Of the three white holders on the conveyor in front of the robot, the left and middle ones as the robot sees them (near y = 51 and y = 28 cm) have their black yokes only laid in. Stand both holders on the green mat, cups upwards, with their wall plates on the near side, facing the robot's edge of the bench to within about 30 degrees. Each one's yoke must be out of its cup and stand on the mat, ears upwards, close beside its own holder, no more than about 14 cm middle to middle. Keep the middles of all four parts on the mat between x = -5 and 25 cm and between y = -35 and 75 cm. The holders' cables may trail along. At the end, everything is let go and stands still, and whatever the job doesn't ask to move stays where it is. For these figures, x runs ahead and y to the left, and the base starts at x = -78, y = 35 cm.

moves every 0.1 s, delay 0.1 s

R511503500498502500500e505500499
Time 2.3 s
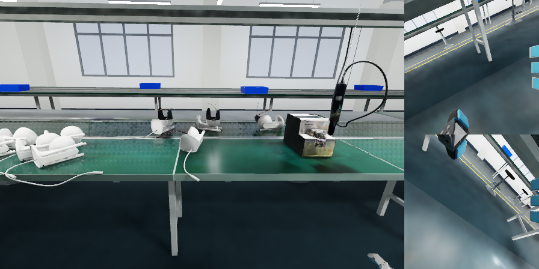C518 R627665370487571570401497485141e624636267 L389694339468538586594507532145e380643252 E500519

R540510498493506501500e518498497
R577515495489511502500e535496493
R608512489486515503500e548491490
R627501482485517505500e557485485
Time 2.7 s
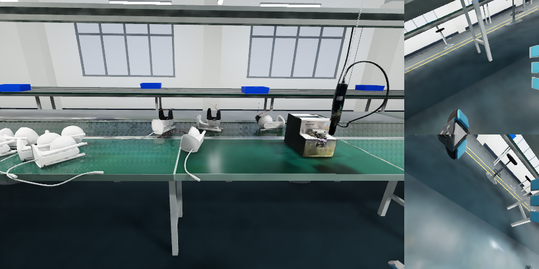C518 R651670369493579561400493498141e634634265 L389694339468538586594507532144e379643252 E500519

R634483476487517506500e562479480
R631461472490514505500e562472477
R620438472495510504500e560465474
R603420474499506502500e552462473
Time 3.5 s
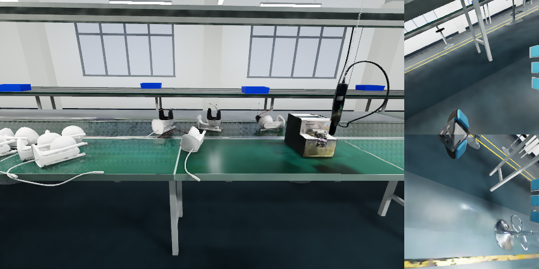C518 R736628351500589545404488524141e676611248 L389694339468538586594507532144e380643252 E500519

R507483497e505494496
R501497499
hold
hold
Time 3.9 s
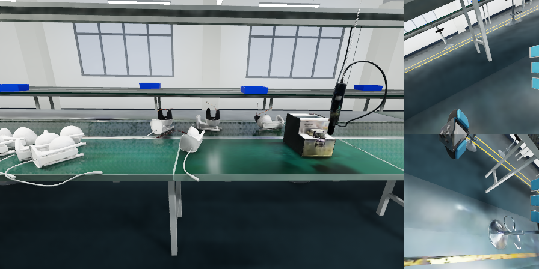C518 R741617349502589546403490523141e680606245 L389694339468538586594507532144e379643252 E500519

hold
R503497498e502497497
R510490493499498501500e506490491
R518478486499497502500e512480483
R523463481499495502500e516470477
R520447482499492501500e517460473
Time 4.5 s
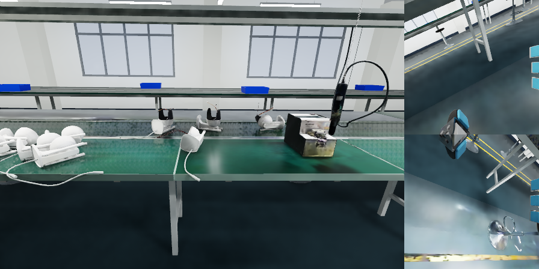C518 R746610345498589545403488519141e683600240 L389694339468538586594507532144e379643252 E500519

R511428486500489500500e517449472
R496410494501484497500e514440474
R476395504502479494500e510433477
R450386514501475491500e505428484
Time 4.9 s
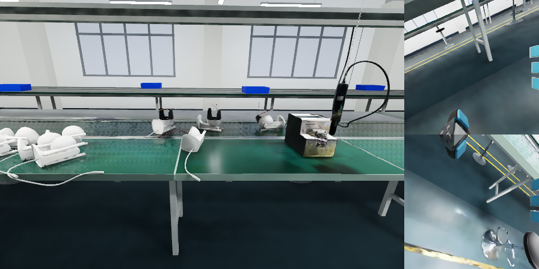C518 R747577341490589544401490498142e689578229 L389694339468538586594507532144e380643252 E500519

R422383523501471488500e499425491
R397390527501467487500e493426497
R376404527500464486500e488430505
R363419522500464485500e484436510
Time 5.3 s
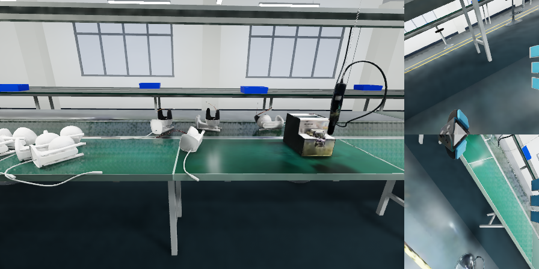C518 R709530351485591539412506453142e688547226 L389694339468538586594507532144e379643252 E500519

R362440514499466485500e482444514
R370459506499468488500e481453516
R390474499499473490500e483464515
R419486496499480492500e487474513
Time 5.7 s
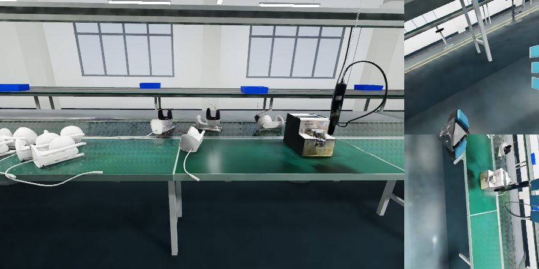C518 R652506355486594532448520417142e681525231 L389694339468538586594507532144e379643252 E500519

R452494497499488496500e492485508
R483498499499496498500e497494504
R498499500
hold
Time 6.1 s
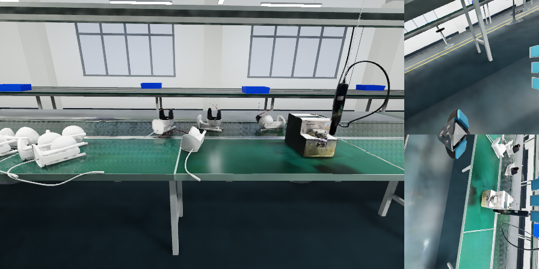C518 R635504354487595528463522410142e677519234 L389694339468538586594507532144e379643252 E500519

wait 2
B505502505
B509504510
B514506514
B518508517
B519509518
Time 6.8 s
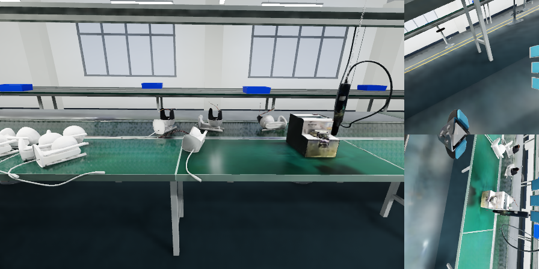C517 R633504352487595528462522410142e675519232 L387695339468538587595507532144e377644251 E500519

B520509520
B520509520
B520509520
B520509521
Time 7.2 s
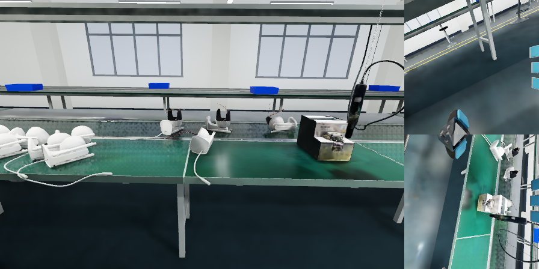C518 R634506347487595529460522411142e673521226 L388696338470538587595507530144e376645251 E500519

B519510520
B519510520
B519510520
B520509521
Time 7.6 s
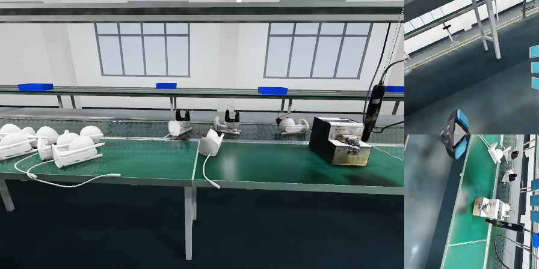C518 R633508346487595529461522411142e672524225 L386699337469538587595507530144e375648250 E500519

B520509521
B520509521
B520509521
B520509520
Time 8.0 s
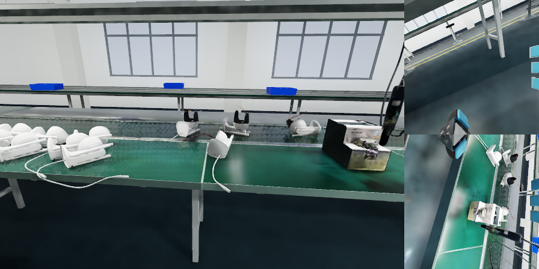C518 R634504350487595528462522410142e676520230 L388695336468538587594507532144e378644248 E500519

B519509520
B519510520
B519510520
B520510520
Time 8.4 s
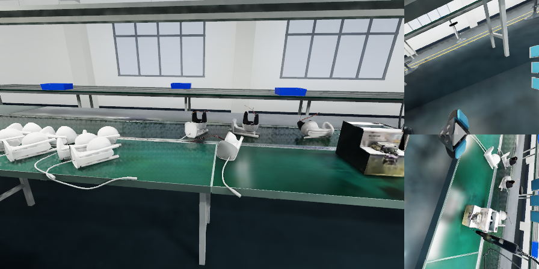C517 R632508351487595528462522410142e674523231 L386699337468538587595507532144e376648250 E500519

B520509521
B520509520
B520509520
B520509521
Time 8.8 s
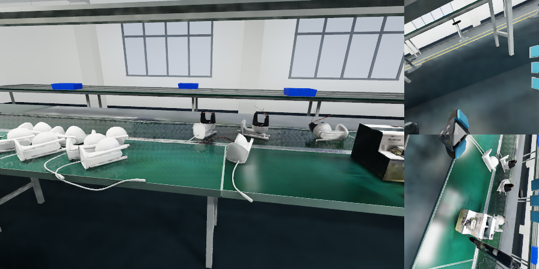C518 R633507348487595528462522410142e674522228 L387697335468538587595507532144e377646247 E500519

B520509520
B520509521
B520509521
B520509521
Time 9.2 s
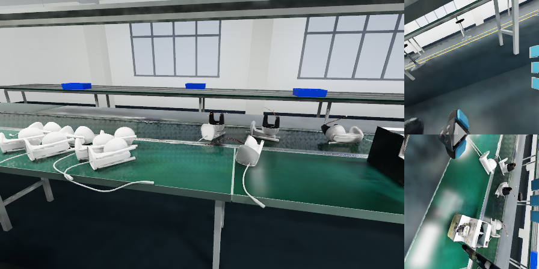C518 R636504354487595528462522410142e678519234 L390694340468538586594507532144e380643252 E500519

B519509520
B519509520
B519509520
B520509520
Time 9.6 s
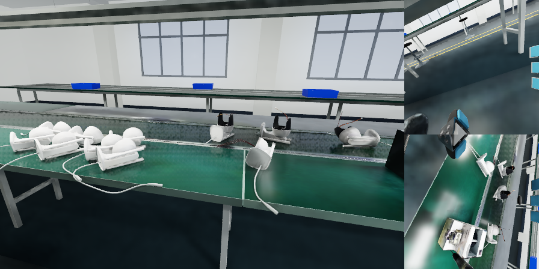C517 R634505350487595528462522410142e676521230 L388696337468538587595507532144e378645249 E500519

B520509520
B520509520
B520509521
B520509521
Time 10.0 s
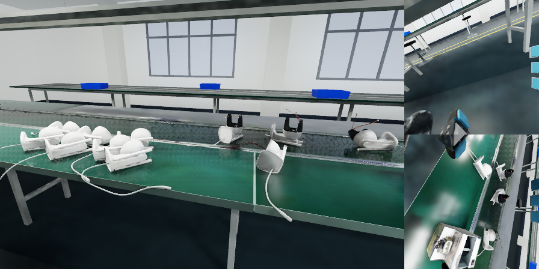C518 R633507350486595528463522410142e676522231 L387698335467538586594507533144e378646248 E500519

B520509521
B520509521
B520509520
B520509520
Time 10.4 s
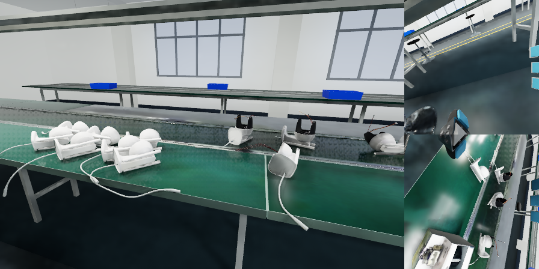C518 R636507343487595529461522411142e676522222 L390697333469538587595507531144e378646246 E500519

B520509520
B520509520
B520509520
B520509520
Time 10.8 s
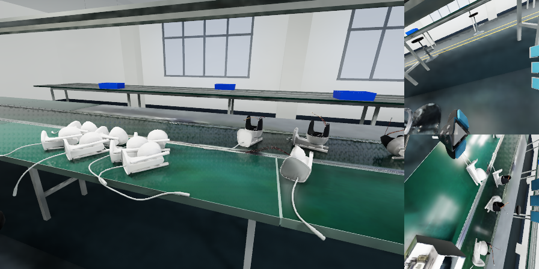C518 R634507348487595528462522410142e675523228 L388698336468538587595507531144e378647249 E500519

B520509520
B520509521
B520509521
B520509521
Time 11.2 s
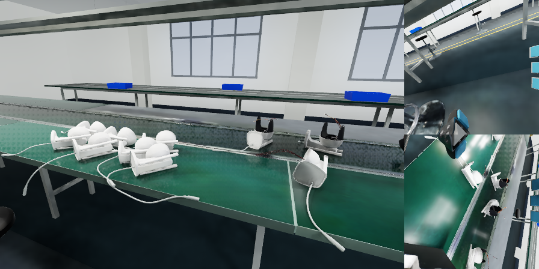C518 R636507345487595529461522411142e675523225 L389698337469538587595507530144e378647249 E500519

B520509521
B520509520
B520509520
B520509520
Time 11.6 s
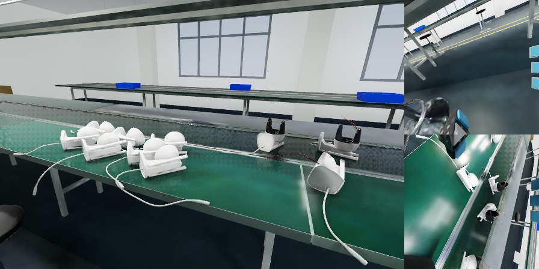C519 R632506348487595528462522410142e674522228 L386697335468538587595507532144e376646248 E500519

B520509520
B520508520
B520508521
B520508520
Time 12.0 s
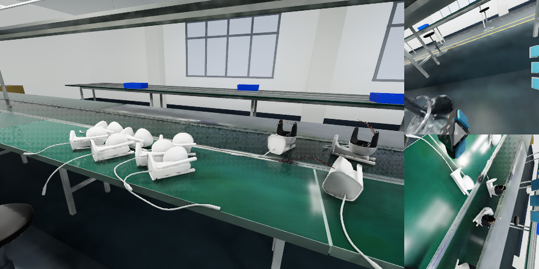C519 R636509348487595528462522410142e678524228 L390700335468538587595507532144e380648247 E500519

B520509520
B520509520
B520509520
B520509521
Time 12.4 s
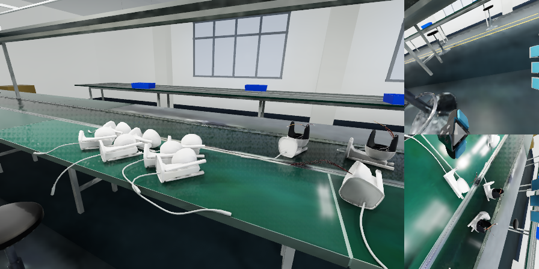C519 R636509346487595528462522410142e677524226 L390700334468538587595507532144e379648246 E500519

B520509521
B520508521
B520508520
B520508520
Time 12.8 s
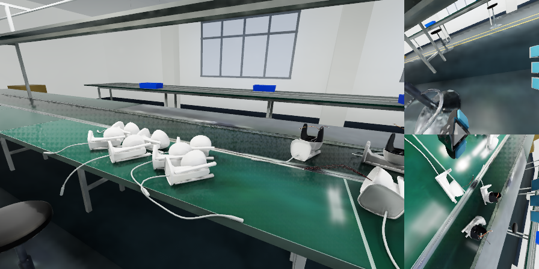C518 R634504351487595528462522410142e675519231 L388695338468538587595507532144e378643251 E500519

B520508520
B520509520
B520509521
B520509521
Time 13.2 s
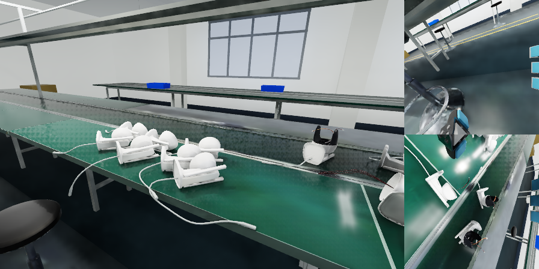C518 R634505350487595528462522410142e675520230 L387696338468538587595507531144e377644251 E500519

B520509521
B520508520
B520508520
B520508520
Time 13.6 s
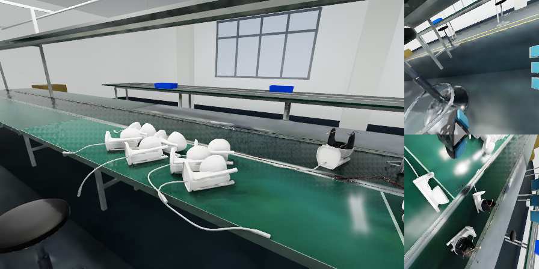C518 R631510346487595528462522410142e673526226 L385701333468538587595507532144e375650246 E500519

B520508520
B515506516
B511504511
B507502506
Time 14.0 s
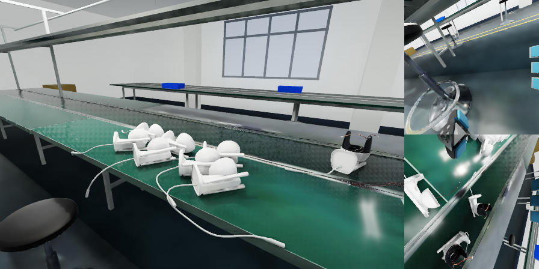C518 R635508347487595529461522410142e675523226 L388698336469538587595507531144e378647249 E500519

hold
hold
hold
hold
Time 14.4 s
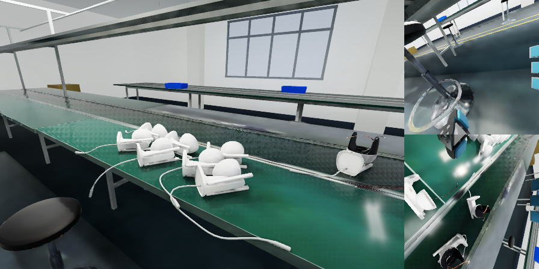C519 R635508350487595528463522410142e677523230 L389699336468538586594507532144e379647248 E499519

hold
E246531
E246531
E288513
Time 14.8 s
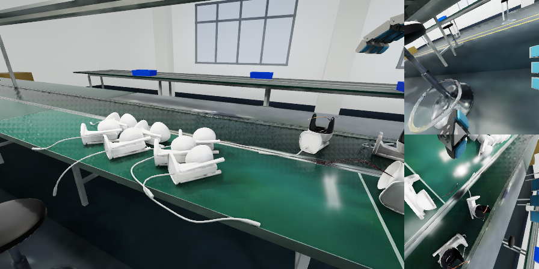C522 R618507364483595526475522406142e675522251 L376698318456538581589507544144e378646230 E486523

E358501
E429501
E482501
hold
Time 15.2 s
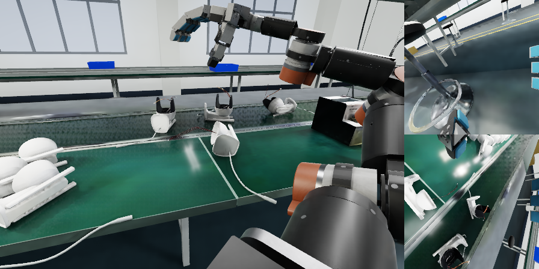C524 R501503409470595508545522413142e620519365 L354694212413538531536507593144e414643148 E449525

hold
R500500506500502500500e499500502
R500499523500507500500e493497504
R501499544499513499500e486491507
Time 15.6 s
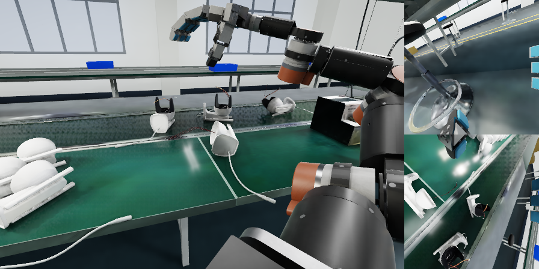C524 R500503412470595509543522412142e618518366 L354694211413538530536507593144e415643148 E449525

R504502563499519496500e478487509
R507506574498524495500e471485513
R511514579496526493500e465486515
R518524579495528490500e460488518
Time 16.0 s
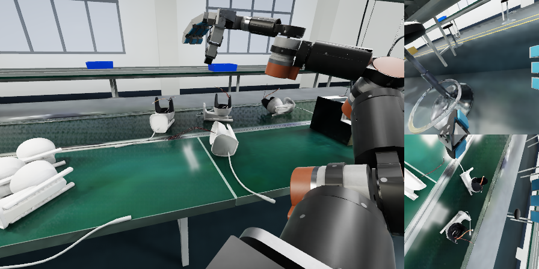C524 R503505441480597515514518403142e608513370 L354694211413538530536507593144e415643148 E449525

R522533572493528489500e458493519
R526541562491527488500e456497520
R528549549489526487500e456501519
R528552535487523486500e458504518
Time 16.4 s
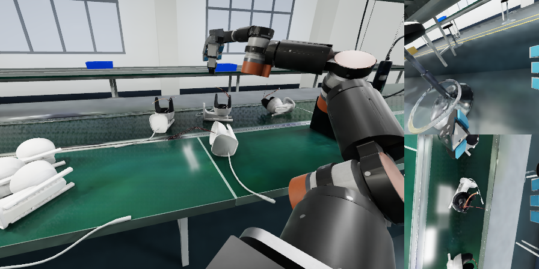C524 R515520471503600508474508404142e591511378 L354694211413538530536507593144e415643148 E449525

R525551522487520487500e462507516
R521546512488516490500e469509513
R516535505491511492500e478508510
R508521502495506495500e487505506
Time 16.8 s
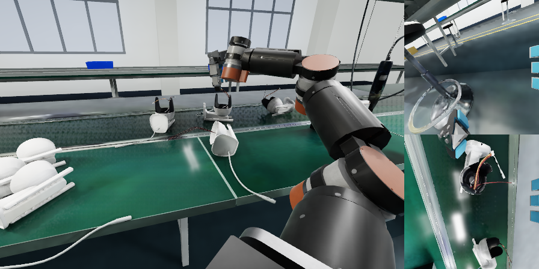C524 R526540480520597487449499414142e576513384 L354694211413538530536507593144e415643148 E449525

R502508500498502498500e494502502
hold
hold
hold
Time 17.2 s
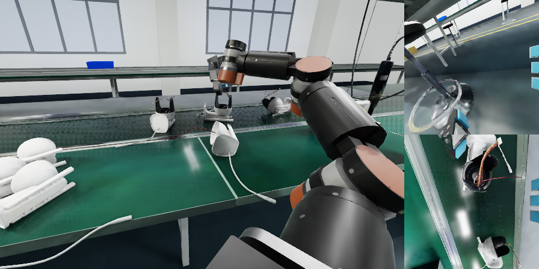C524 R527543480522596483446498416142e574514385 L354694211413538530536507593144e415643148 E449525

hold
R500507501e501502501
R500524502500501499500e506506504
R502543501e512511508
R502555498e516514508
R502553494500499500500e516513507
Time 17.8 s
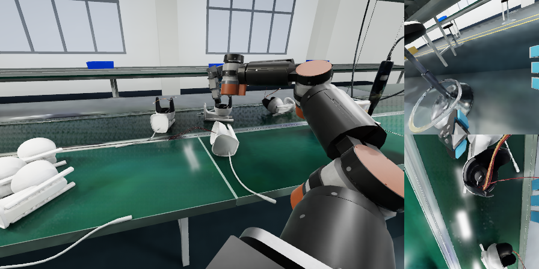C524 R526556480522596483445498416142e577517387 L354694211413538530536507593144e415643148 E449525

R502537494e511508504
R503516497e504503502
R501503499
hold
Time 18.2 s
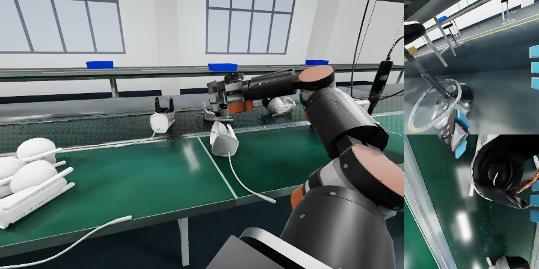C524 R527568478522596483446498416142e581520389 L354694211413538530536507593144e415643148 E449525

hold
hold
hold
R500500500499500500460
R500500500499500500460
